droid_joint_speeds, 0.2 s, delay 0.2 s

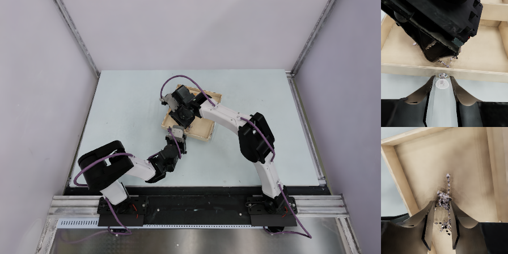R joints 45 123 105 -42 -5 -9, 345 63 91, 27 41 -87, 83 -55 0, 22. L joints -56 93 21 59 -40 -12, 285 61 92, 95 -28 -17, -27 -96 6, 18. Camera -181 14 952, 51 1 -86, 0 -100 -1

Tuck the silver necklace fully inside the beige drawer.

[0.02, 0.03, 0.03, 0.06, -0.01, 0.01, 0.92, 0.00, 0.00, 0.00, 0.00, 0.00, 0.00, 1.00]
